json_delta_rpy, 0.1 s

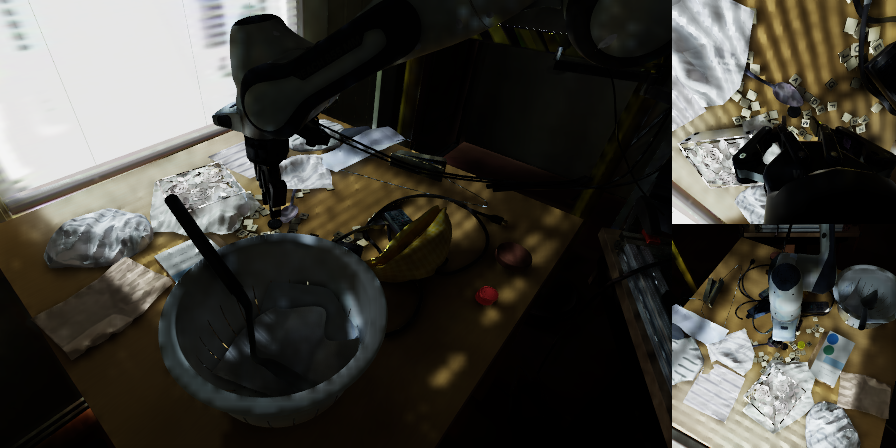R 761 -97 52, 2 1 -100, -66 75 0, 46. Camera 466 484 534, 20 -74 -64, -96 -28 2

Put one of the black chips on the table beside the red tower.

{"arm": {"position": {"x": 0.4, "y": 0.3, "z": 0.0}, "grip": 0.52}}
